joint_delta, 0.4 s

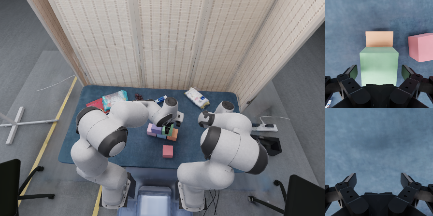R joints -5 -8 -20 -158 -6 151 38, 357 -401 127, 0 0 -100, -98 19 0, 85. L joints -17 5 -26 -139 4 144 10, 357 -85 144, 0 0 -100, -98 19 0, 85. Camera -162 -37 1231, 53 0 -85, 3 -100 2

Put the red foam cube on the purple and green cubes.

R500500500500500500500499 L458352457408387461470499
